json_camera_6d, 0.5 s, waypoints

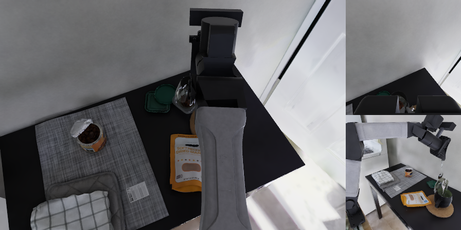R 77 -123 602, 4 -54 84, 100 4 -2, 2. Camera 780, 0 -48 -88
{"arm": {"position": [0.077, -0.123, 0.602], "rotation": [0.020, -0.842, -0.540, 0.999, 0.039, -0.024], "gripper": 0.002}}

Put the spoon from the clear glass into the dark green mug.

{"arm": {"position": [0.114, -0.118, 0.602], "rotation": [-0.044, -0.882, -0.469, 0.999, -0.049, -0.002], "gripper": 0.000}}
